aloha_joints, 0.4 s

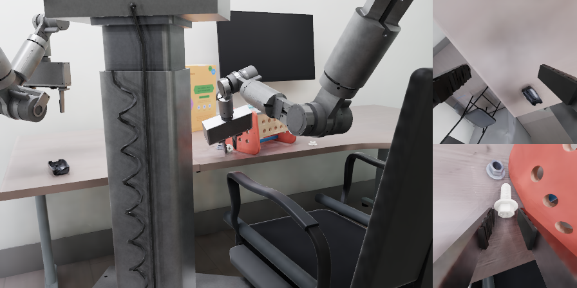R joints 117 -97 -108 -70 -25 71 6, 502 -97 24, 61 2 -79, 42 -86 30, 32. L joints 56 72 -87 -105 -13 142 -21, 411 549 170, -2 2 -100, 4 -100 -2, 96. Camera -810 -273 369, 96 16 -24, 17 -99 -1
[0.972, 1.255, -1.520, -1.841, -0.233, 2.481, -0.375, 1.00, 2.043, -1.695, -1.887, -1.226, -0.434, 1.236, 0.099, 0.33]

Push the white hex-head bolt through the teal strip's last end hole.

[0.972, 1.255, -1.520, -1.841, -0.233, 2.481, -0.375, 1.00, 2.043, -1.694, -1.886, -1.225, -0.433, 1.235, 0.099, 0.00]
